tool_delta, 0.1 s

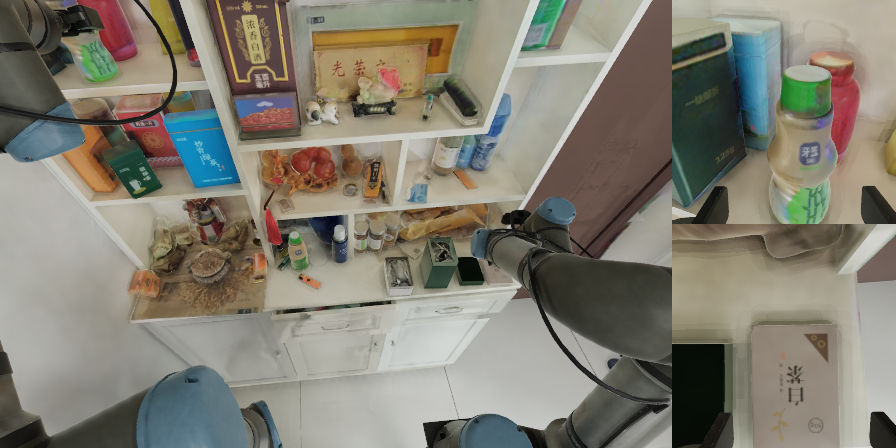R 517 903 578, 0 98 17, 100 0 2, 88. L -464 204 592, -36 39 85, 92 -2 40, 87. Camera 972, -2 77 64, 100 2 0

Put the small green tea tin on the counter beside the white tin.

R500500500500500500499 L445492504507503494501
